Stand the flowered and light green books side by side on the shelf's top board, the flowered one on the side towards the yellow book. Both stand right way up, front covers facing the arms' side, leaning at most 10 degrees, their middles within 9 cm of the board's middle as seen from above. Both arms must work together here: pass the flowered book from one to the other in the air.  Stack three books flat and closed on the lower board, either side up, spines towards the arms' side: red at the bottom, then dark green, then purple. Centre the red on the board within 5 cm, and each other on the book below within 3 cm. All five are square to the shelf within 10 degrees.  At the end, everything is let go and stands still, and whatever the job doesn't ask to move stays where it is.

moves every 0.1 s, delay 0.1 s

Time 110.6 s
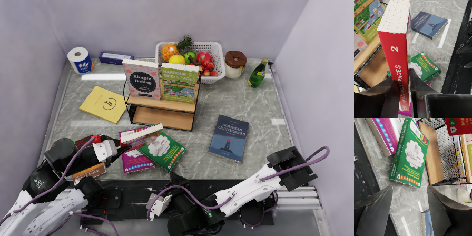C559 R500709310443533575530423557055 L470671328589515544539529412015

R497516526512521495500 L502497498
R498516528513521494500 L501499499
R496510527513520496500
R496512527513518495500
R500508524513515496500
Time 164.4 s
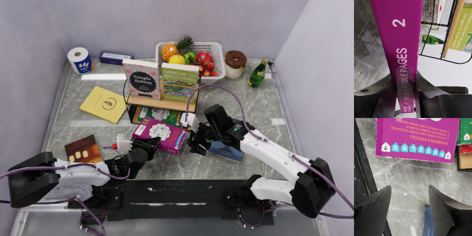C559 R523713347434573517528503596059 L489717353530534589518406530024

R497504510502498500500 L485473514514481490490
R497502510 L485477512512482492490
R498502509502499501500 L486478511511483493490
R498502508501499501500 L486478510511483493490
R498503508 L486479510511483493490
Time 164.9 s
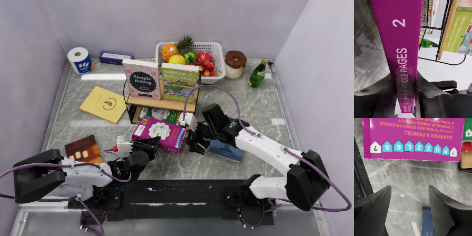C559 R523717350436575516529504596059 L488716353526529592514404526024

R498501507501499500500 L486480510511484494490
R498499505 L485480510510485494490
R498496504503498501500 L485479511510485494490
R499495504503498501500 L485478511510485494490
R499495504503498501500 L485478511509485494490
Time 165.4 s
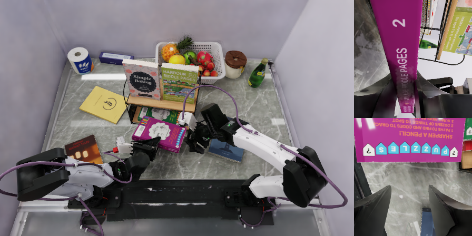C559 R523719350437576515529506595059 L489716353525528593512404525024

R499495504503498501500 L485479510509485495490
R499495503502498501500 L486481510509486495490
R500497502 L487482510508487495490
R500498501 L487485509507488496490
L488488508505490498490
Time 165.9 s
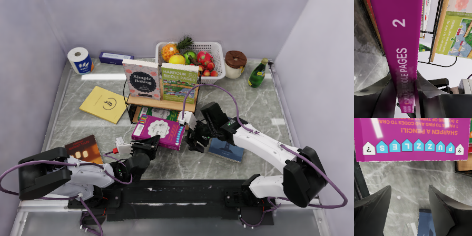C559 R523718352436575516528504596059 L488713354521523595508403522024

L489492506504492499490
L492496504502494501490
L495498502501496501490
L497500501
hold
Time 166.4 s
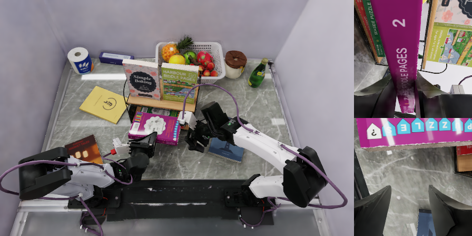C559 R522718352435575515527504596059 L485710356514518597504402518024

hold
L502501499
L502500499
L502499500
L502498500
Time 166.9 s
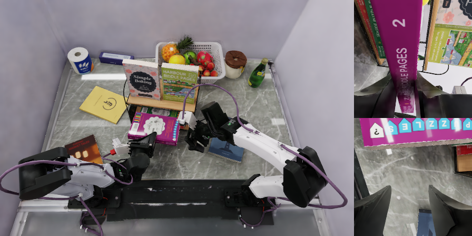C559 R522718352435575515527504596059 L485711356513519597506402518024

L502498500
L502499500
hold
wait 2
L507496507502503497490
L513492514504505494490
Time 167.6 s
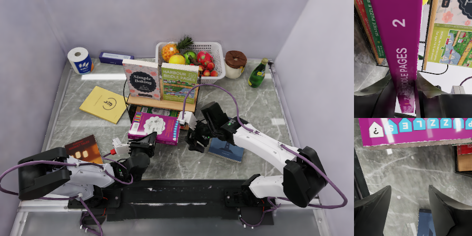C559 R523718351436575515527504596059 L485711356513519597505402518024

L515496526504505495490
L513500535504504498490
L512501540504504499490
L512501540504504498490
L511504538504504498490
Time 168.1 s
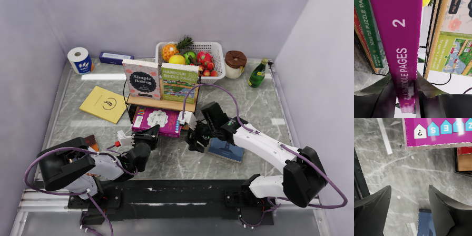C559 R523718351436575515527504596059 L488714367514518597503402518024

L511506535504504499490
L509503524504504499490
L507502520503503499490
L505500517503502499490
L504501519503501499490
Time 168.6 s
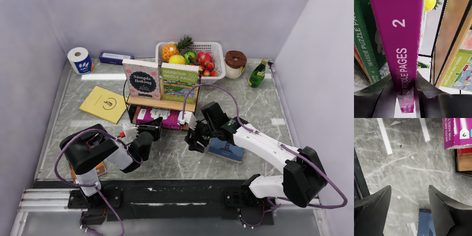C559 R523718351436575515527504596059 L490718378515519597503402519024

L502503515
L500504511
L500503508502501501490
L500502508
L500500507
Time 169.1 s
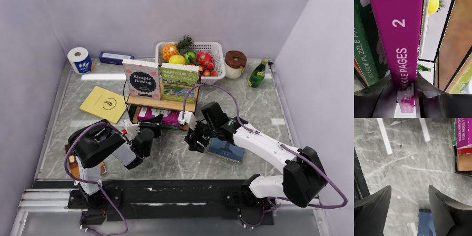C559 R523718351436575515527504596059 L491721383514520597504402519024

L500502507
L499503507
L500503509503500501490
L500503507
L499502504
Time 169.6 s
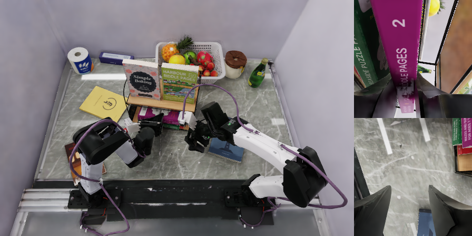C559 R523718351436575515527504596059 L491722385513519597503402519024

L498502502
L497502501
L497502501
L497502501
L498501501
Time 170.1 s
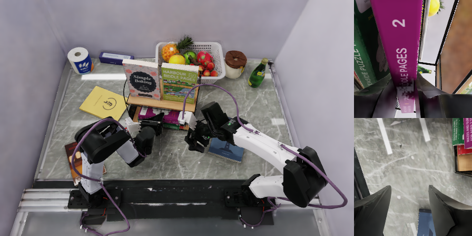C559 R523718351436575515527504596059 L492723386513518597503402518024

L498501500
hold
L499501499
L499501498
L499501498
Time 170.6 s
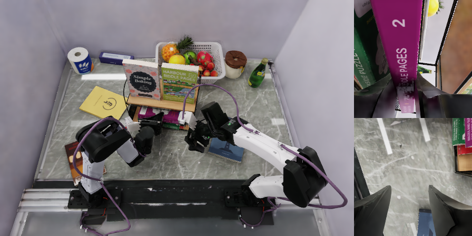C559 R523718351436575515527504596059 L491723387514517598504402517024

L499502498
hold
hold
hold
L500502499496500500520
L500502499492500501520
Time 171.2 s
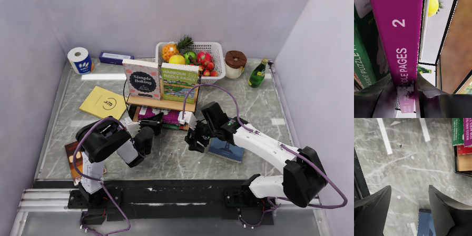C559 R523718351436575515527504596059 L491723386514517598504401517024

L500503499487501502519
L500501500483501503500
L500503501480500504500
L500509499477500505500
L499515494477500506500
